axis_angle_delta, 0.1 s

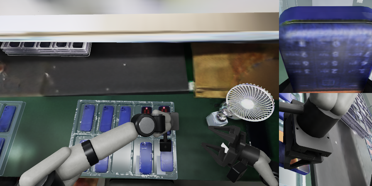R 390 -230 215, 45 87 -21, 60 -12 79, 72. L 479 -106 75, 29 -10 -95, 1 99 -10, 51. Camera 305 -25 772, 39 4 -92, 2 -100 -3

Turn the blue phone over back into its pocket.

right position: 0.0 0.3 0.0; rotation: -0.27 -0.24 0.93 0.2
left position: -0.2 2.7 3.4; rotation: -0.87 0.29 0.39 15.5; gripper: 4.1
